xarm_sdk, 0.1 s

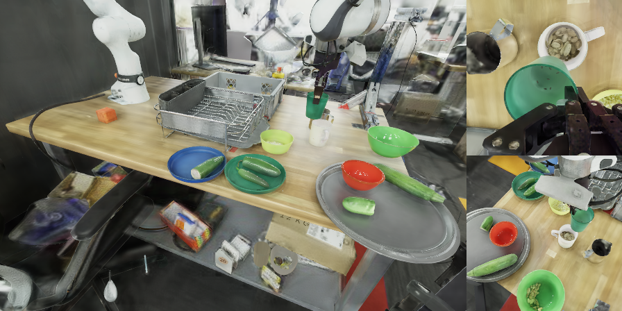R 713 -93 172, 8 -10 -99, -64 75 -13, 5. Camera 174 518 436, 74 -39 -55, -46 -89 2
arm.set_servo_cartesian([712.5, -92.7, 171.6, -172.6, -0.4, -139.6])
arm.set_gripper_position(45)

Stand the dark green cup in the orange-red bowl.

arm.set_servo_cartesian([597.4, -63.4, 181.0, -172.9, 0.1, -142.5])
arm.set_gripper_position(4)
